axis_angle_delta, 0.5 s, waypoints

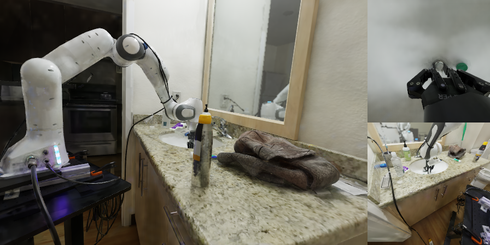R 608 -290 -124, -3 -5 -100, 50 86 -6, 32. Camera -241 -822 242, 80 58 -15, 59 -80 5

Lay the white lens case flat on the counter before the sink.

position: -2.2 0.8 8.1; rotation: -0.30 -0.95 0.06 2.3; gripper: 0.4
